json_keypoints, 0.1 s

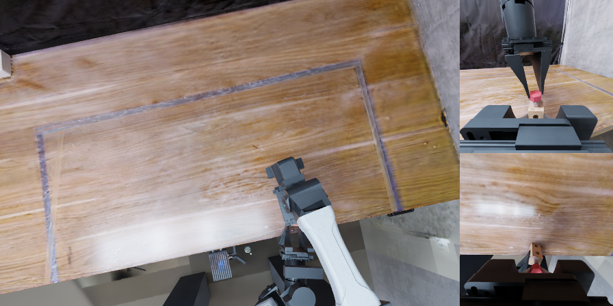R 341 -205 96, -8 -8 -99, 7 -99 8, 22. L 327 -204 32, 97 -26 -1, -26 -97 0, 27. Camera 433 -41 959, 14 -3 -99, -21 -98 0
{"right": {"points": [350.9, -195.2, 215.4, 339.7, -184.3, 94.7, 342.4, -225.6, 97.8]}, "left": {"points": [211.2, -173.1, 33.3, 321.2, -226.5, 31.5, 333.1, -181.3, 31.8]}}

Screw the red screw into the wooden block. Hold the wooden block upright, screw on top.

{"right": {"points": [359.3, -202.7, 211.8, 343.3, -196.1, 92.6, 344.6, -216.1, 93.0]}, "left": {"points": [211.2, -173.4, 33.5, 324.7, -213.6, 31.9, 329.8, -194.3, 31.9]}}
